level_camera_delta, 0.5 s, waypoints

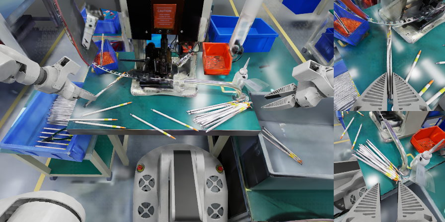R 386 550 444, -43 84 33, 44 -12 89, 46. L -321 608 520, 31 87 39, 79 -1 -61, 12. Camera 660, 0 81 59, 100 0 0

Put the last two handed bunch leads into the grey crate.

R418494505500489499501 L454491447501540500488
